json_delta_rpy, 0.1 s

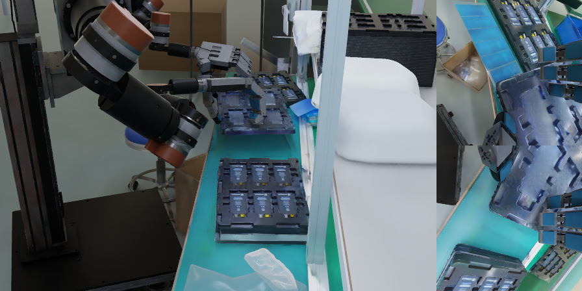R 470 -119 97, 2 -25 -97, -90 42 -13, 69, tips -99 -48 145, -125 -149 145, -85 -147 139, -58 -162 136. L 525 118 95, 13 21 -97, 99 0 13, 69, tips -103 53 142, -124 154 144, -83 149 140, -51 155 133. Base. Camera -67 -1671 872, 27 84 -47, 95 -30 0

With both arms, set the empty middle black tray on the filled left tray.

{"right": {"grip": 0.47}, "left": {"grip": 0.46}, "base": {"forward": 4.0, "left": 2.7, "turn_left": 0.3}}
